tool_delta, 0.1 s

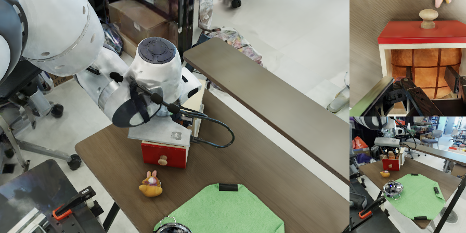R -20 740 609, 4 97 23, -99 0 16, 50. Camera 817, 0 74 67, 100 0 0

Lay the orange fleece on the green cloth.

R492499503501499501499
